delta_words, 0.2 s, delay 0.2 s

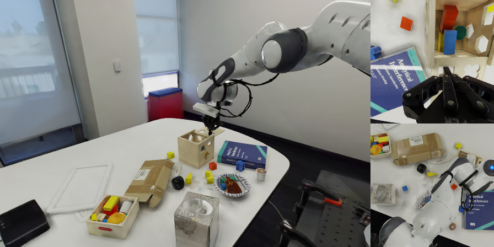R 123 456 1015, -9 99 8, -74 -12 66, 0. Camera 597, -1 36 93, 100 3 0

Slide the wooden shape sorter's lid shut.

R left 34 down 6 near 32 cw 1
